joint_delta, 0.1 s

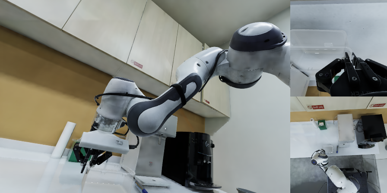R joints 4 29 33 -112 -64 146 84, 589 366 61, 48 -2 -88, 5 100 0, 14. Camera 79 459 182, 83 -42 37, -51 -83 21

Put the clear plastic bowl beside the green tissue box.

R486488518524552476443487
